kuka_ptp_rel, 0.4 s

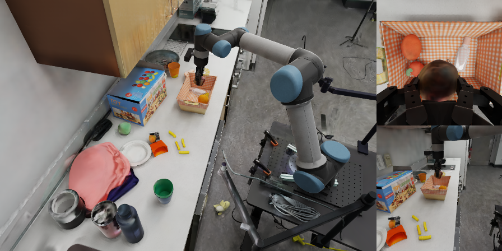R joints -195 -57 63 -96 -89 -35, 735 -51 358, 2 1 -100, 35 -94 0, 50. Camera 141 890 1188, 39 -55 -73, -81 -58 0

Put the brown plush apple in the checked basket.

PTP_REL {A1 -0.18, A2 0.28, A3 -0.32, A4 0.31, A5 -0.16, A6 -0.38}
GRIP(9.4)
